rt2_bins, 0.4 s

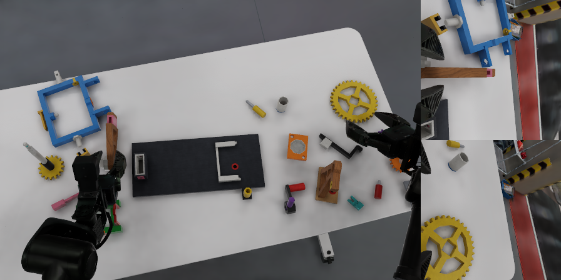R 546 -487 77, 80 32 -51, 19 -94 -28, 96. L 562 164 54, 82 -13 -56, -15 -99 0, 36. Camera 149 -28 1099, 36 -7 -93, -18 -98 0

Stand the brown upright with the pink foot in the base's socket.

0 128 128 128 128 128 128 0 141 126 120 127 128 128 159
